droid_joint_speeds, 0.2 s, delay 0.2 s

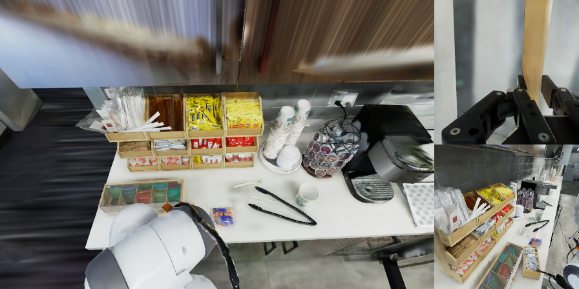R joints 14 34 30 -144 -123 147 58, 275 317 -84, 41 9 -91, -89 -14 -42, 24. Camera 160 -2 943, 61 0 -79, 1 -100 1

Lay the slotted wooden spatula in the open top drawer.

[-0.10, -0.36, 0.10, -0.31, 0.17, 0.31, -0.20, 1.00]
